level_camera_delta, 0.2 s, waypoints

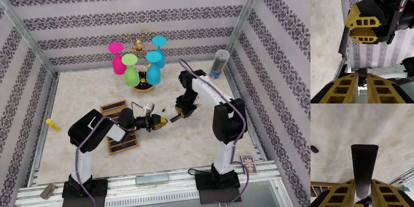R 128 819 443, -21 96 -20, 54 -6 -84, 19. L 39 795 388, 100 0 2, 0 -100 0, 10. Camera 933, 0 85 53, 100 0 0

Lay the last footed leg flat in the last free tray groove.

R497480499504504502481 L504511502498500501494
